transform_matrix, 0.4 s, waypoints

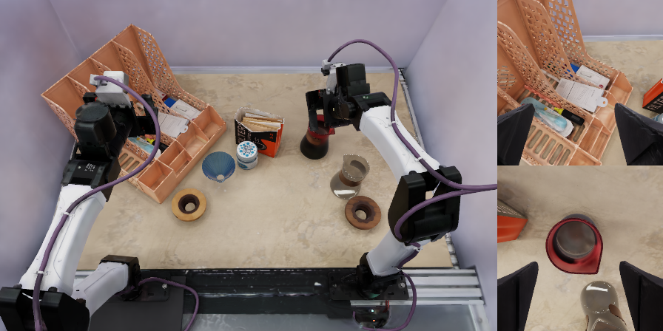R 417 -219 171, 61 13 -78, 20 -98 0, 91. L 360 273 294, 97 -7 -24, -6 -100 4, 91. Camera -165 6 966, 48 0 -88, 0 -100 0
right matrix: 0.762 0.204 0.614 0.417 0.158 -0.979 0.130 -0.219 0.628 -0.002 -0.778 0.171; gripper: 0.091
left matrix: 0.245 -0.063 0.967 0.360 0.023 -0.997 -0.071 0.273 0.969 0.039 -0.243 0.294; gripper: 0.091

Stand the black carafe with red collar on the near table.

right matrix: 0.745 0.206 0.634 0.434 0.161 -0.978 0.129 -0.208 0.647 0.006 -0.762 0.136
left matrix: 0.245 -0.063 0.968 0.360 0.023 -0.997 -0.071 0.273 0.969 0.039 -0.243 0.295
